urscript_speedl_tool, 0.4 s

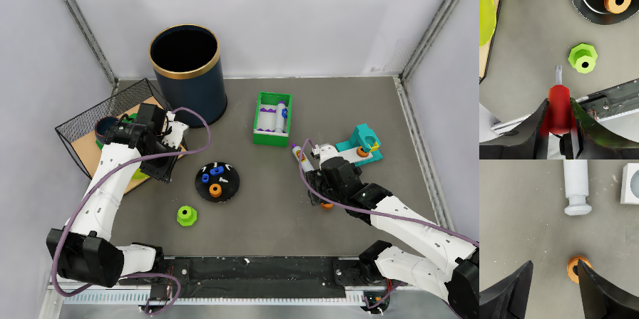R 207 878 381, -23 74 63, 95 3 32, 52. L -231 777 381, 11 96 24, 91 1 -42, 22. Camera 965, -3 87 48, 100 3 0

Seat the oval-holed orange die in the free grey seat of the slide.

speedl(in_tool([-0.027, 0.037, 0.003, 0.00, 0.03, -0.03]), a=5) # right
rq_move(103) # right
speedl(in_tool([0.000, 0.000, 0.000, 0.00, 0.00, 0.00]), a=5) # left
rq_move(255) # left
